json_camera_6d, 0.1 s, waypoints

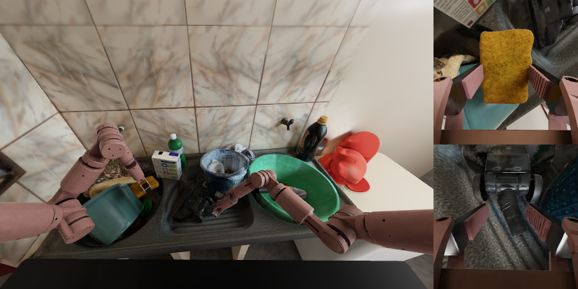R -16 326 752, -50 60 63, 40 -48 78, 60. L -331 190 682, -1 69 72, 71 52 -48, 61. Base. Camera 804, 0 -77 -63
{"right": {"position": [-0.016, 0.326, 0.752], "rotation": [-0.766, -0.643, -0.003, 0.401, -0.482, 0.780], "gripper": 0.060}, "left": {"position": [-0.331, 0.190, 0.682], "rotation": [0.703, -0.509, 0.496, 0.711, 0.516, -0.478], "gripper": 0.061}, "base": [0.000, 0.000, 0.000]}

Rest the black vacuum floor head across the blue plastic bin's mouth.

{"right": {"position": [-0.027, 0.337, 0.767], "rotation": [-0.773, -0.634, -0.005, 0.399, -0.493, 0.773], "gripper": 0.062}, "left": {"position": [-0.331, 0.190, 0.682], "rotation": [0.697, -0.519, 0.494, 0.717, 0.507, -0.479], "gripper": 0.055}, "base": [0.000, 0.000, 0.000]}
